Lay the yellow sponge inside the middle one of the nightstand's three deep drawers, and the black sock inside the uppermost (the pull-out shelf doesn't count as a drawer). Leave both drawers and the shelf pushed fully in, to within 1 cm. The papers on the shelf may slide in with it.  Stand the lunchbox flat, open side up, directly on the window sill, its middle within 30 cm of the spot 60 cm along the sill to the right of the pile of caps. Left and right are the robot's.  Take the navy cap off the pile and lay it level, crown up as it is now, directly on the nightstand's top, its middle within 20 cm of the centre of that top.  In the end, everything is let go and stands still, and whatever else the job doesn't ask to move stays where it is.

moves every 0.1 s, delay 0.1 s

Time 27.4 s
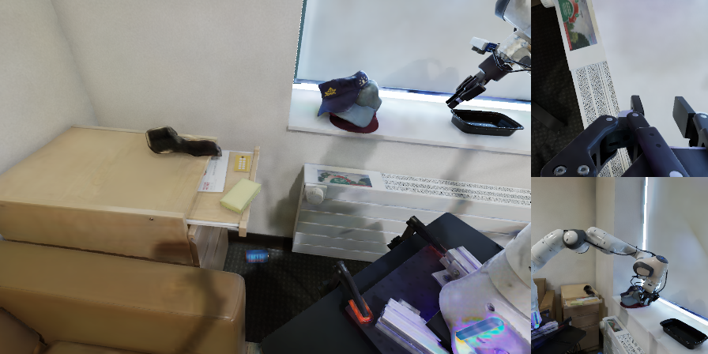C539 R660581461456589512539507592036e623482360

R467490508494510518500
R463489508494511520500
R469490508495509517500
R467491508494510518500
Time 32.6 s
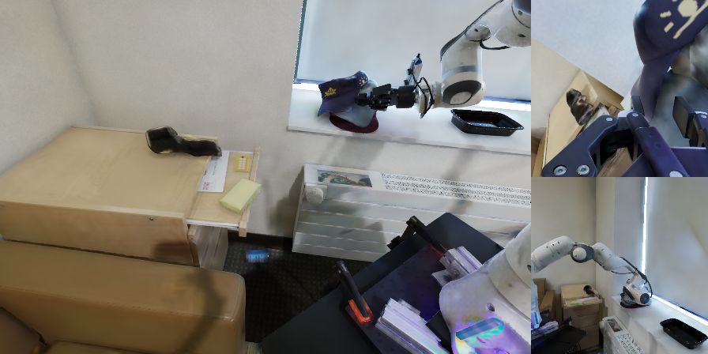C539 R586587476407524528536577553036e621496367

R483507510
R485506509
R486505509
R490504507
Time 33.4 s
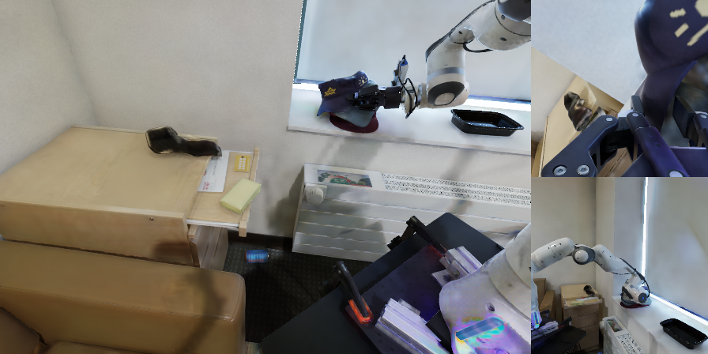C539 R578589478407524528536577553036e618498368

R501502503501501500464
R500501502501500500467
R500501502501500500478
R500501501500500500483
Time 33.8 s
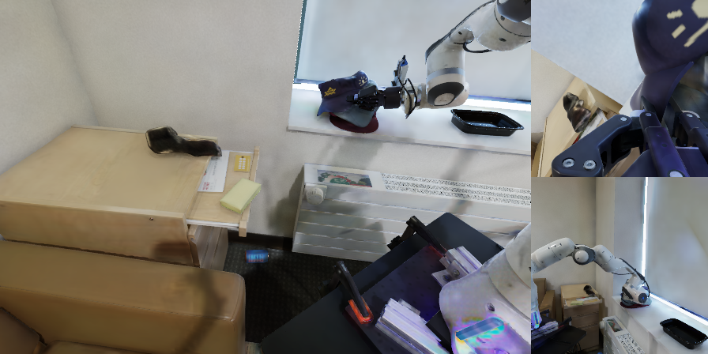C539 R578589479407524528536577553016e618499369

R500501500500500500485
R500501500500500500486
R500500500500500500486
R500500500
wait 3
R501487500
R501474500
R500450499
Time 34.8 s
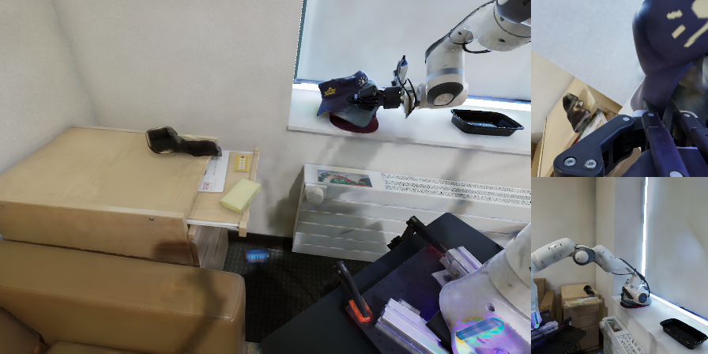C539 R578589480407524529536577553014e618498368

R500428498
R500436495
R499454490
R499476485
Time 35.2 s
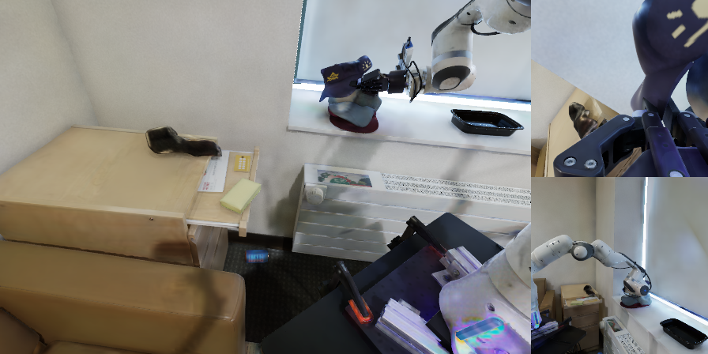C539 R579575483408524530537576554014e617492367

R498491483
R499497484
R500496486
R500493488
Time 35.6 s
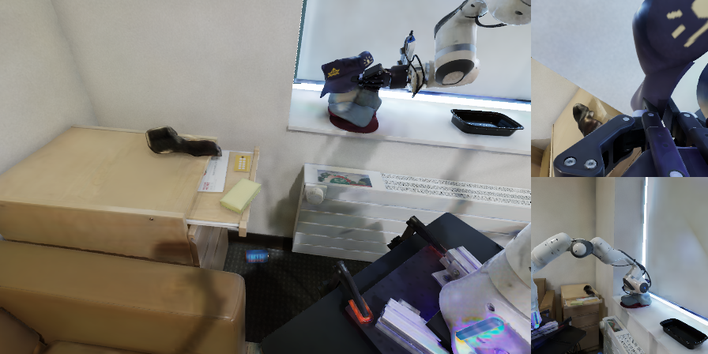C539 R578573482408524529537576553014e617489366

R500491491
R499492494
R499496496
R499500498
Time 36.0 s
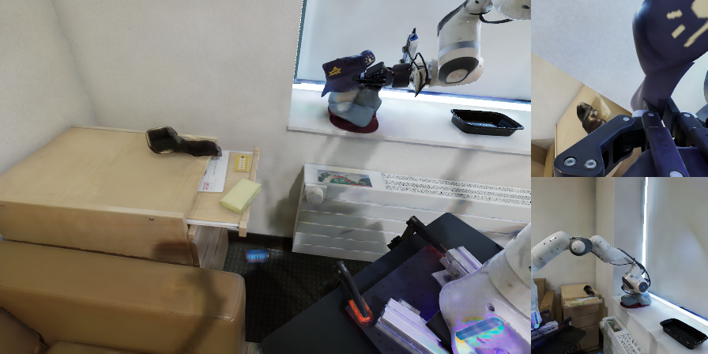C539 R579571480407524529537577552014e617486364

R499503499
R500504500
R500503501
R501502502
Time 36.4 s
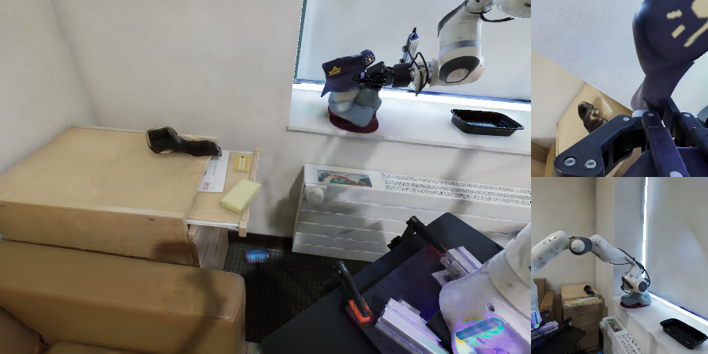C539 R578570479407524529536577553014e617485364

R501502502
R501502502
R501502502
R501502502
R501502502
R501502502
R500501502
R500501502
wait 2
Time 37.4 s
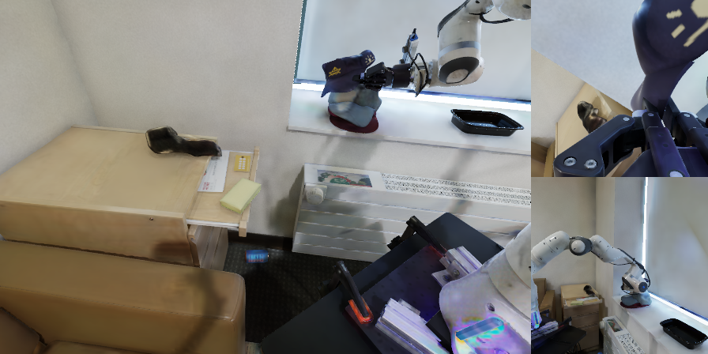C539 R578571479407524529536577553014e617486364

hold
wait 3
R497500485
R494500470500499500490
R491500456
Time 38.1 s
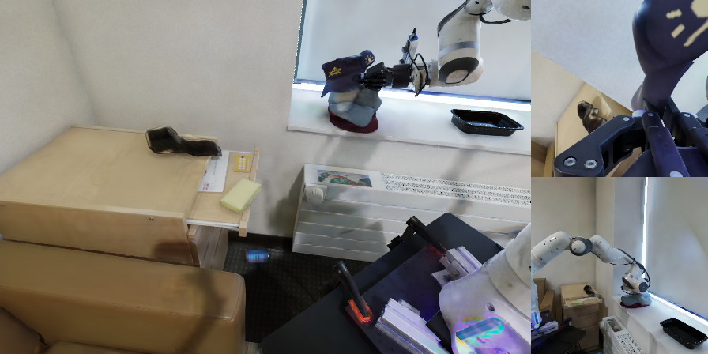C539 R578571479407524528536577553014e617486364

R493497457500499499490
R493493452
R492490448500500499490
R491490442500500499490
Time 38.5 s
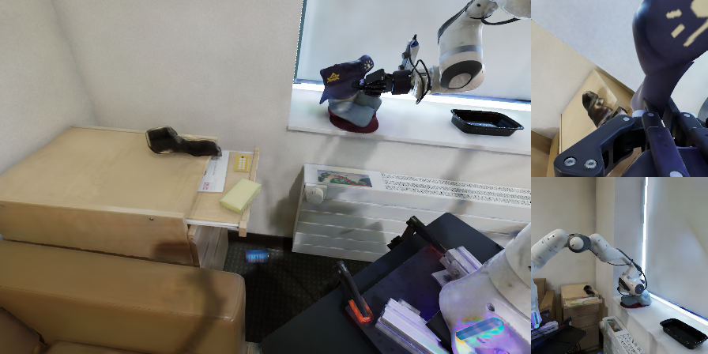C539 R576573469406524526534577554014e617481362

R492490450
R492491448500500499490
R491491447
R490492443
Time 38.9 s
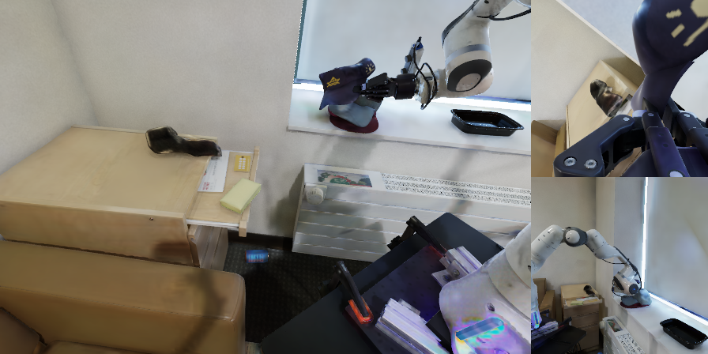C539 R573573457406524524533577555014e616473357

R492492451500501499490
R492491450501501499490
R492490449
R491491445501501499490
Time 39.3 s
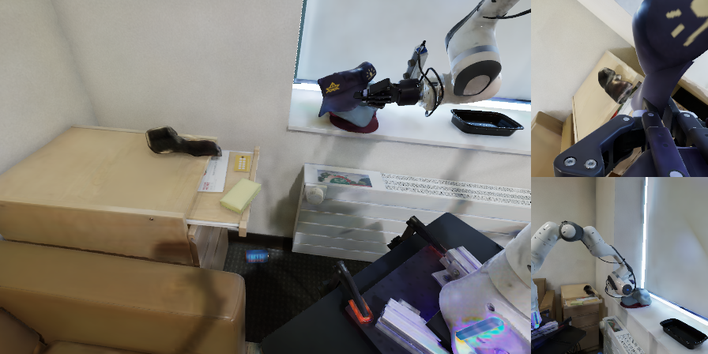C539 R571573444405524522532577555014e615467353

R493491453
R491491452501501499490
R489491451
R487491447501501499490
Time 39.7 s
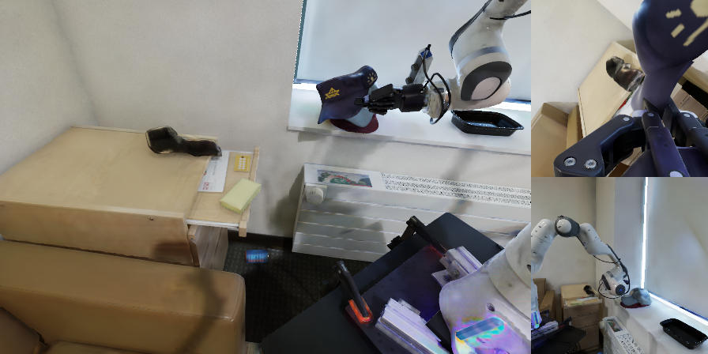C539 R568573432405525520532577556014e614461348

R489491455
R486492456501501499490
R482492456
R478493453501501499490
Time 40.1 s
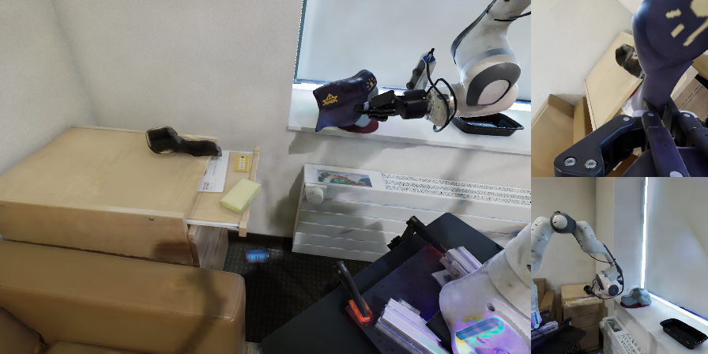C539 R564573420405525518530577556014e612457344

R479493461
R474494463501501498490
R469495465
R464497463501501497490
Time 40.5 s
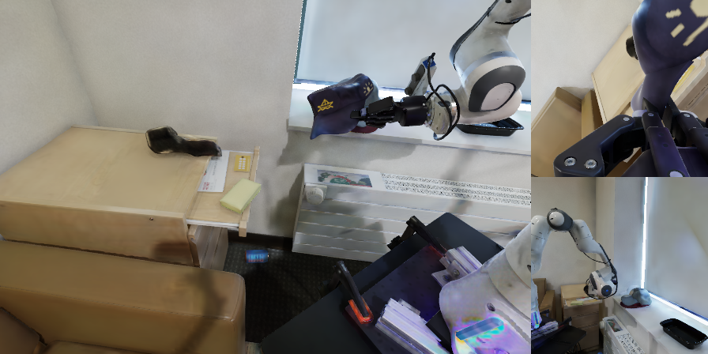C539 R558573409404524515528577557014e609453340

R470499469501501496490
R468501472501501496490
R465502475501502496490
R460503475501502496490
